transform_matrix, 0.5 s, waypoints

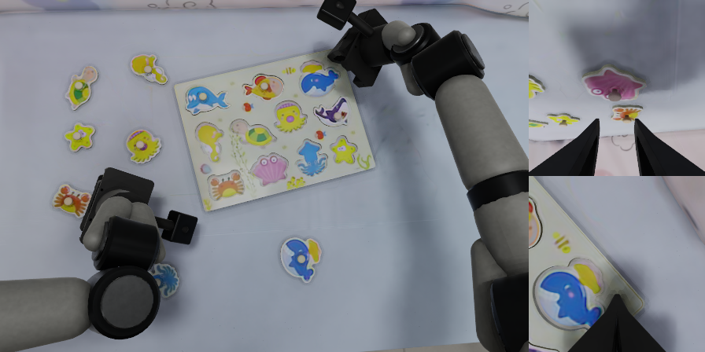R 580 -227 19, 26 44 -86, 87 -50 1, 0. L 338 147 48, 17 46 -87, -94 34 -1, 32. Camera 292 -55 620, 14 -6 -99, -5 -100 6
right matrix: 0.427 0.866 0.258 0.580 0.748 -0.499 0.437 -0.227 0.508 0.006 -0.862 0.019; gripper: 0.000
left matrix: -0.291 -0.941 0.173 0.338 -0.818 0.339 0.465 0.147 -0.496 -0.007 -0.868 0.048; gripper: 0.032

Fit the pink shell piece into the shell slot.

right matrix: 0.427 0.867 0.258 0.580 0.748 -0.499 0.438 -0.227 0.508 0.006 -0.861 0.019
left matrix: -0.289 -0.940 0.180 0.339 -0.815 0.340 0.468 0.145 -0.501 -0.012 -0.865 0.048
